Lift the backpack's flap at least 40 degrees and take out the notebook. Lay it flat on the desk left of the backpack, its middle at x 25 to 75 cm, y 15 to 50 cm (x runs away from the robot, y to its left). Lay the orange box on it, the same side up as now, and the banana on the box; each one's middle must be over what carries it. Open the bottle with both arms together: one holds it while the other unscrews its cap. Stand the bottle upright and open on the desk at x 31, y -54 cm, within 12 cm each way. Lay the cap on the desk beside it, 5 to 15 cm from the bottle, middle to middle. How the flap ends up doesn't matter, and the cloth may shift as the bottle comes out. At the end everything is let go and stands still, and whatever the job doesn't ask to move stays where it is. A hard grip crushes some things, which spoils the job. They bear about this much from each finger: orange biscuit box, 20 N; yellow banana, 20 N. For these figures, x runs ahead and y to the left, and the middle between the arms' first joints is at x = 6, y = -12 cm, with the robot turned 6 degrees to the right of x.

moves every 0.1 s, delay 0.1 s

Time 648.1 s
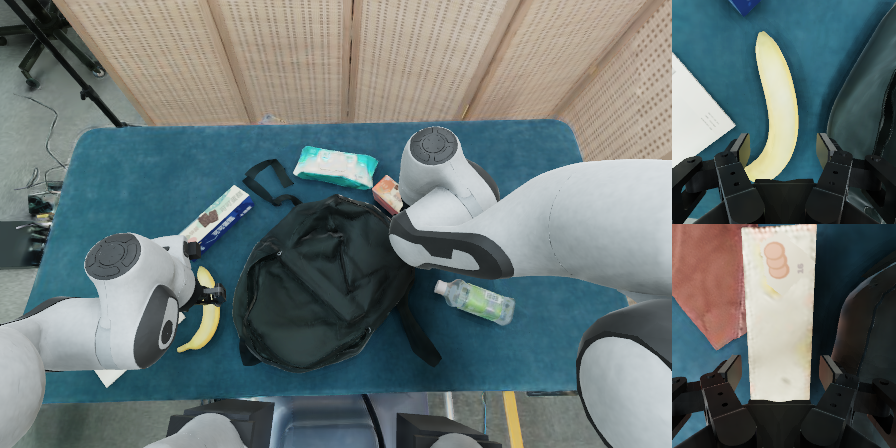C568 R544696338512599511428516432068e563557249 L425697284499600498599501516060e430544215

hold
R501504502 L500504498499500499500
R502508503500499500500 L500508498498501499500
R502515504 L500518497496501499500
R501522505 L500527499495501499500
R499523506 L499534502496501499496
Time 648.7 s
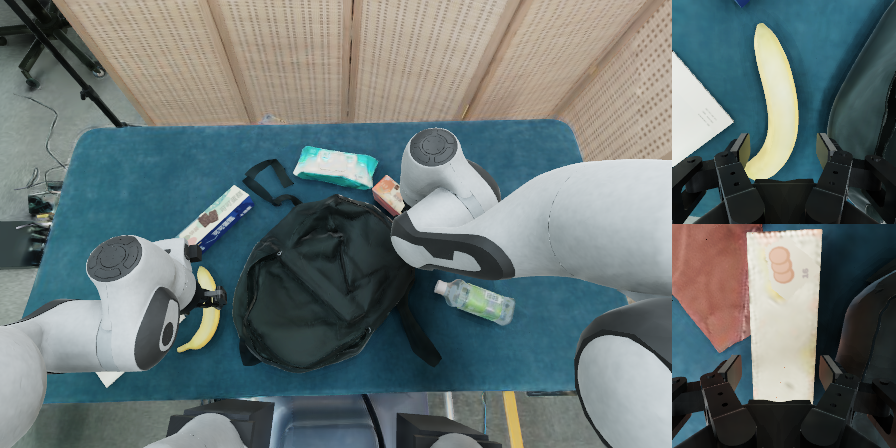C568 R546696338514598511429518432068e563557250 L425698283500600496599501516060e429544218

R497522507 L498538505497501499500
R496516508 L496535508497502499500
R496511510 L495531510
R495509509 L495524512
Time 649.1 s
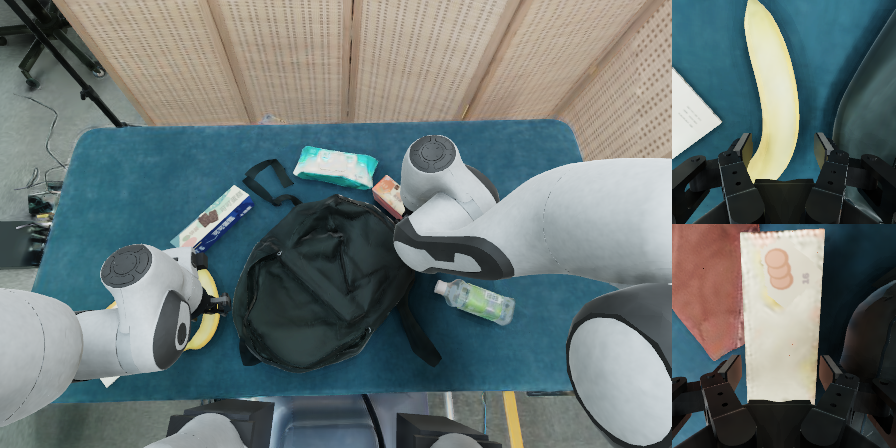C568 R546700337514598510429517432068e563559252 L426707280501600494599500517056e431545230

R494509509 L497518512
R494509509 L499512512500502501495
R494509508 L499508511500502500495
R495508507 L499505511
